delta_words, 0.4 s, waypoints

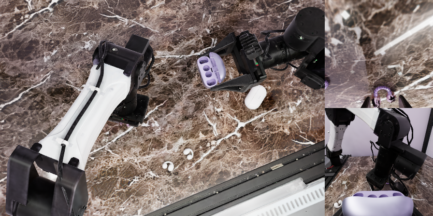R 97 575 186, -95 3 -30, -30 1 95, 64. L -90 734 112, -7 96 -27, 97 0 -23, 35. Camera 757, 0 98 19, 100 0 0

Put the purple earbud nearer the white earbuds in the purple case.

R right 0 close 41 L left 1 down 8 cw 1 close 6
